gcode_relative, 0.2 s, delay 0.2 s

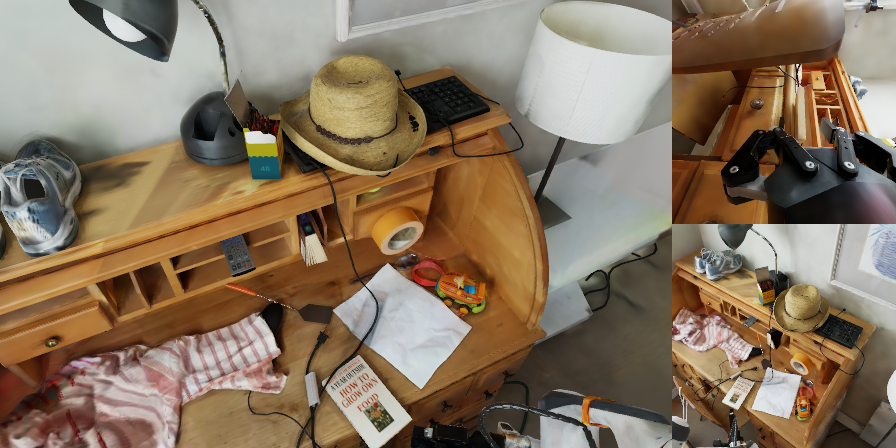R 352 -155 7, 52 85 -6, 4 5 100, 60. Camera 117 89 993, 64 -21 -74, -32 -95 -1

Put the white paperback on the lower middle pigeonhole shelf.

G91 G1 X0.6 Y-0.3 Z0.9 A0.0 B0.0 C0.0 S59.6
